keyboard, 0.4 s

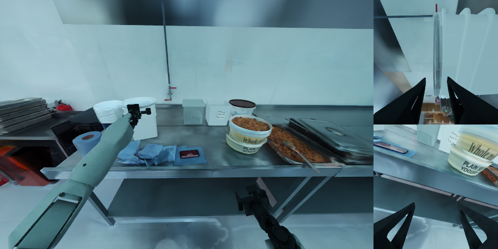R 302 553 304, -2 33 94, 95 -28 12, 90. L -364 264 721, -26 0 97, 0 100 0, 45. Base. Camera 583, 0 48 87, 100 -1 0

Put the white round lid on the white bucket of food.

R> x1 L> d1 r2 w1 i1 x44
